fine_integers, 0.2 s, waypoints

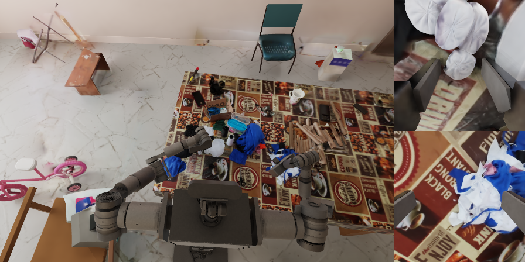R 373 -418 130, 28 0 -96, 62 -76 18, 80. L 500 55 15, 0 -1 -100, 36 -93 1, 38. Camera -121 45 1331, 52 3 -86, 6 -100 0
37307,-41847,13002,28315,10357,3988,8000,49957,5451,1548,30811,5789,-85,3790

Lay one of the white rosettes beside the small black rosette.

37321,-41868,13029,28322,10342,3999,8000,49897,5513,1233,30832,5810,-138,3608
